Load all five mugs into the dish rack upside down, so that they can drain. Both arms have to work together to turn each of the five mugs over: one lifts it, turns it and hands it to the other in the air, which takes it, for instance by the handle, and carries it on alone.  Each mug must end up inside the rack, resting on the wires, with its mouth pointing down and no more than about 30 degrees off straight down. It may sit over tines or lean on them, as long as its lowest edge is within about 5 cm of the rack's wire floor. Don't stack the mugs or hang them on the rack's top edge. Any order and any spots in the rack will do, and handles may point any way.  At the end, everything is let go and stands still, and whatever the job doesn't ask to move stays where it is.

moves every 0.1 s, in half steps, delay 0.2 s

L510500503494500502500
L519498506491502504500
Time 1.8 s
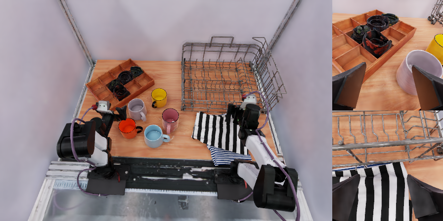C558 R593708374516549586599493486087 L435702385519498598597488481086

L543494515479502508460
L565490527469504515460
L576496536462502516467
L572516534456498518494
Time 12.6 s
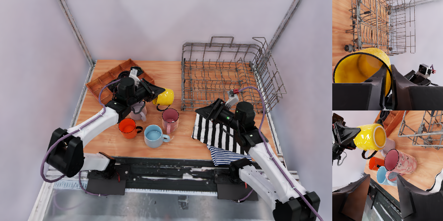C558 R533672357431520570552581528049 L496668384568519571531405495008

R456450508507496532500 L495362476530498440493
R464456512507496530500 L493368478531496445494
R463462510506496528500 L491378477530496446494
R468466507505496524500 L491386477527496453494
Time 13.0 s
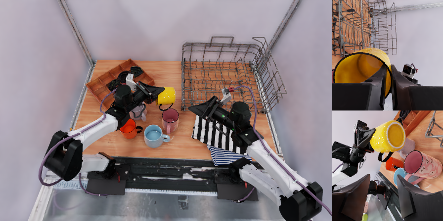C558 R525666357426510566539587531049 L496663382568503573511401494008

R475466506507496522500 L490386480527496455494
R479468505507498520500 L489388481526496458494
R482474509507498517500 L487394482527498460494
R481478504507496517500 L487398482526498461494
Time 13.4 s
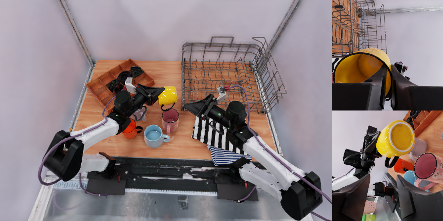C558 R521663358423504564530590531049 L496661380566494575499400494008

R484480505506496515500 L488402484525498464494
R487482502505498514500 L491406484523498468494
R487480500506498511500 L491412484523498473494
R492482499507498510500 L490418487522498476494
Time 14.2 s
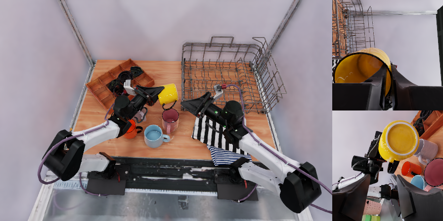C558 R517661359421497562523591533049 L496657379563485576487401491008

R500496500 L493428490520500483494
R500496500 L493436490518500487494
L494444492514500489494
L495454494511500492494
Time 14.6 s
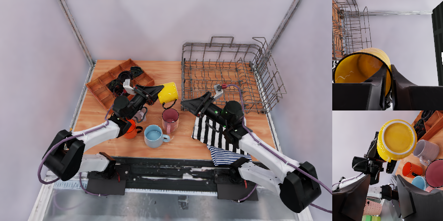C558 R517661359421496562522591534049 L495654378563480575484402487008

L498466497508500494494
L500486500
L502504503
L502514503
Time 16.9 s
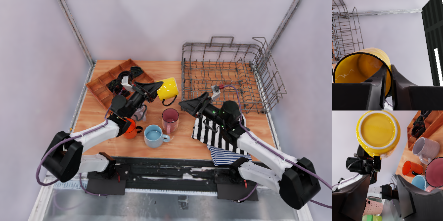C558 R513663360420500560522593529049 L495647378562473574480404482008

R473466520495500506500
R471468521495500506500
R473472517496500505500
R482474513
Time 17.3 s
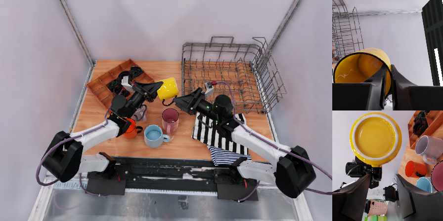C558 R508662363420502559520595524049 L495647378562473574480404482008

R487472512
R487470512501500504500
R482470513
R484470512
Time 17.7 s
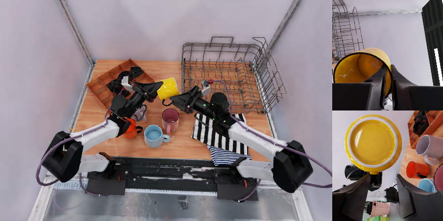C558 R505662365419504559520595522049 L495647378562473574480404482008

R487472510
R489472508504500505500
R490470507504502505500
R492470506504502505500
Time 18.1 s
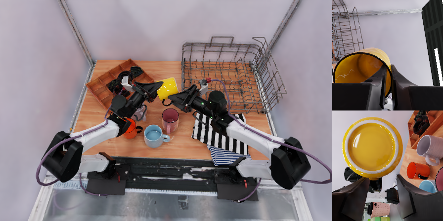C558 R504663366419504559520596521049 L495647378562473574480404482008

R495468506506502505460
R498468507506502505460
R498468507506502505464
R500480507504502502488 L500490497
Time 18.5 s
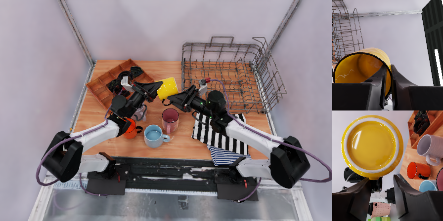C558 R502661366419503558519596521013 L495649378561475575481403483008

R500480507506502501489 L500492497
R502480509506502501489 L500492497
R500482507 L500494497
R502486506 L503496498
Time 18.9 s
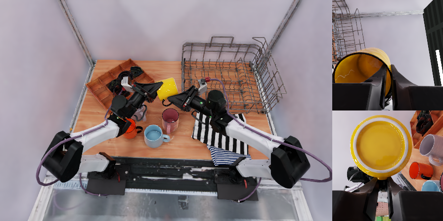C558 R502661366418503558519596522013 L494648378561474575481404482008

R502488506
R502490506 L503500498
R502490506 L503500498
R502490506 L503502498
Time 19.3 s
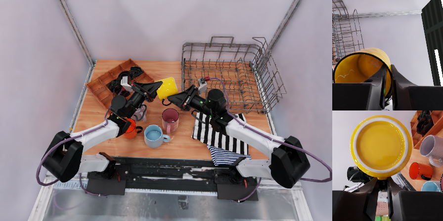C558 R502660366418503557520595522013 L494648378560473575480404482008

R502490506 L503502498
R502490503 L503502498
R502490503 L503502498
R502492503 L503502498
R502492503 L503502498
R502492503 L503502498
R502492503 L503502498
R502492503 L503502498
R502492503 L503502498
R502492503 L503502498
R501498502 L503502498500502500536
R500502500500500500490 L503502498500502500536
R506502501 L493504498500502503531
R507502490499494498490 L479516505496496508500
R523500498499494496490 L457524502486492518500
R540500507501494494490 L436532498477490527500
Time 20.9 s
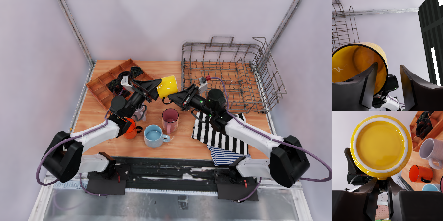C558 R503660368420503560519596521013 L494646377562471573477405481043

R551506522501496482490 L429542495469486535500
R553516531501494467490 L436556498461484541500
R543524531501490457490 L455578506453482547500
R530532527499482451490 L463600517446478552500
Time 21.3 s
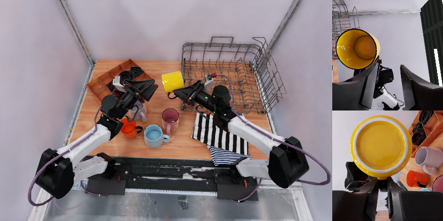C558 R512659377426505567525595520013 L485642371563477574482403485043

R516548515496478454490 L467608519451478548500
R516562515492478452490 L459616518451476548500
R519564516490478453490 L450612512456474548500
R518554514491478457490 L446600510460474544500
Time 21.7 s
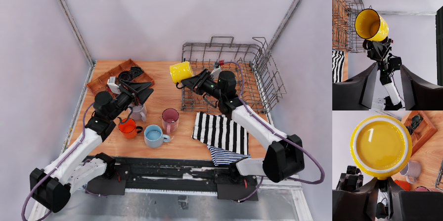C558 R519659388431517571543588521013 L484646369564499577497400501043

R523546521493480458490 L439592505463472545500
R524544522493478458490 L436588500464472546500
R519540516493478460490 L437586502464474546500
R523542521493480458490 L433588497466474548500
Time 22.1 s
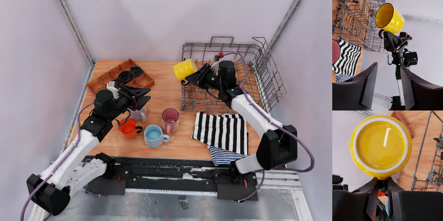C558 R525664399437531571560578519013 L480654367559519578510402517043

R525546521492482456490 L432592496462474550500
R523542518492482459490 L432590496466476548500
R527542523492484459490 L428588491464476549500
R528544524490486460490 L429592488464476552500
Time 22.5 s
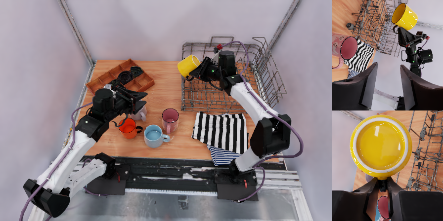C558 R531667410445542572574565519013 L475659365552536578521407529043

R523538521490486463490 L429588488464478549500
R525540524491486462490 L428590486464478552500
R526540525490486460490 L424590481464478552500
R524536522490486463490 L429584481465480551500
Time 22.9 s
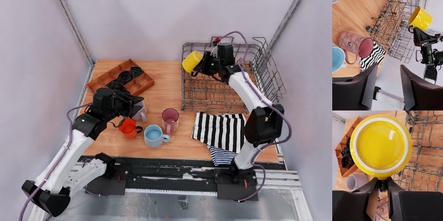C558 R538671420456551574585549517013 L471666362543551574530414542043

R526538525489488461490 L423584477464480552500
R527540527487488460490 L423584473462482553500
R521538519488488464490 L425578473465484551500
R521542519487490460490 L421582467462484553500
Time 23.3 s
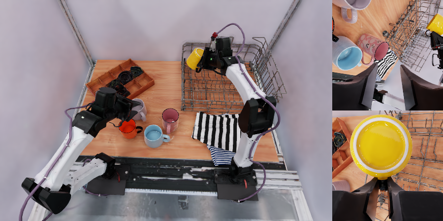C558 R544674431468558575594532515013 L465672360531566569537425555043

R523546515488490454490 L417584462458484558500
R517540513488490454490 L411586457454484562500
R511538504488490457490 L407588452452482566500
R499532486486488468490 L402590448452482566500
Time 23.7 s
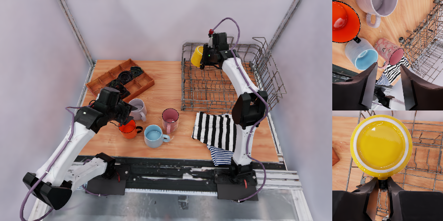C558 R550679441483563576599512512013 L460680357518579559544440567043

R487522472486486478490 L404584447453482564500
R474512465486484488490 L412564455463486555500
R467506465486484495490 L420558459465486551500
R463504467489482498490 L424552461468488548500
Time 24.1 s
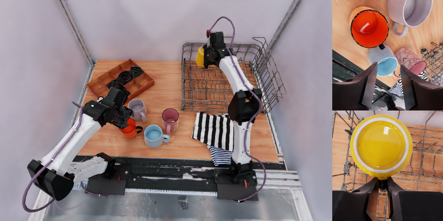C558 R555682443494565575600498509013 L454690353499590543549463579043

R465508466488482501490 L428552463468490548500
R465512466486482501490 L430548462470492547500
R466512468487484502490 L434538464475494541500
R474508472490488503490 L437534465477494539500
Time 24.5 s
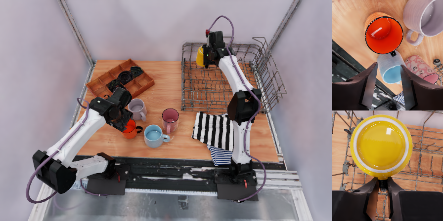C558 R554682443495566575599496510013 L452695352490593534549475583043

R484500482495492504490 L435532463477494539500
R496496491 L435536463474494542500
R504492495 L434538462472494543500
R508492497 L435532463475496541500
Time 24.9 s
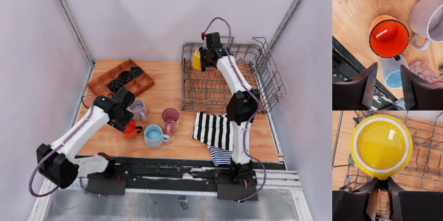C558 R550684440489569571599498517013 L451698351485594529548481586043

R506488498 L435526463479498538500
R506484501 L437522465480498537500
R503484500 L438522464481500534500
R503482500 L438520464481500534500
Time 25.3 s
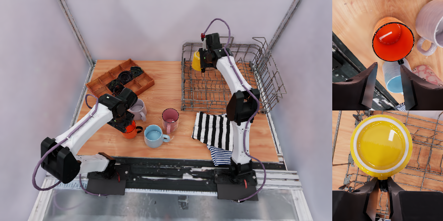C558 R550685439489570570599498517013 L451700351481595526547486587043

R503484500 L438518464482500533500
R501484502 L438516464482500533500
R500490503 L438516464482500533500
R500498503 L444516464483500530500
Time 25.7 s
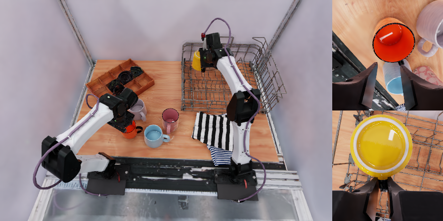C558 R550683439489570571599498517013 L450701351480595525547487587043

R498502504 L453512470486502525500
R498502504 L463506477489502518500
R498502504 L477500485494502512500
R501502504 L487498492496502508500
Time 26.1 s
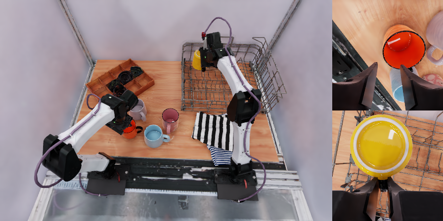C558 R550683439489569571599498517012 L445703348470593520548497588043

R501502504 L495498496
R501502504
R500504503
R500504503 L505498504
